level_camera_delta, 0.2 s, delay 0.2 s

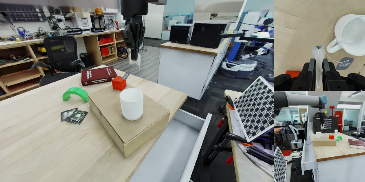R -7 105 381, 0 100 0, -39 0 -92, 7. Camera 390, -1 56 83, 100 2 0

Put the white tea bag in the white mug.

R486497421500500499493
